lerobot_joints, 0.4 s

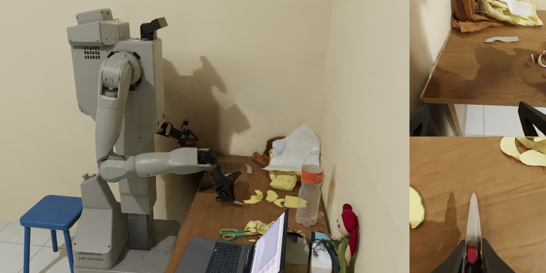R joints 10 -5 2 108 -42 -53 -47, 507 -274 46, 54 -22 -81, -39 -92 -2, 17. L joints -57 4 2 -131 6 4 0, 276 241 115, 93 -1 -36, -1 -100 2, 89. Camera 547 -1752 881, -10 93 -34, 99 11 0
{"right_j1.pos": 10.3, "right_j2.pos": -5.2, "right_j3.pos": 1.7, "right_j4.pos": 108.4, "right_j5.pos": -42.3, "right_j6.pos": -52.6, "right_j7.pos": -46.9, "right_grip.pos": 19, "left_j1.pos": -57.3, "left_j2.pos": 4.4, "left_j3.pos": 2.5, "left_j4.pos": -130.6, "left_j5.pos": 5.8, "left_j6.pos": 4.5, "left_j7.pos": -0.1, "left_grip.pos": 99}

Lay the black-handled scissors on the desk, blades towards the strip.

{"right_j1.pos": 12.5, "right_j2.pos": -16.1, "right_j3.pos": 10.0, "right_j4.pos": 111.6, "right_j5.pos": -42.6, "right_j6.pos": -54.4, "right_j7.pos": -37.7, "right_grip.pos": 0, "left_j1.pos": -57.3, "left_j2.pos": 4.4, "left_j3.pos": 2.5, "left_j4.pos": -130.6, "left_j5.pos": 5.8, "left_j6.pos": 4.5, "left_j7.pos": -0.1, "left_grip.pos": 99}
